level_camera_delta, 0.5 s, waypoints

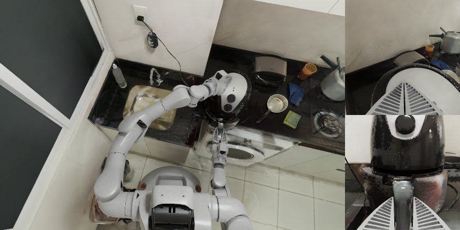R 315 1199 415, 17 24 96, 98 1 -18, 32. L 335 956 636, 68 45 58, 65 0 -76, 0. Camera 1289, 1 92 40, 100 -1 0

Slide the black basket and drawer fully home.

R505495525501500500468 L499505499499500501500
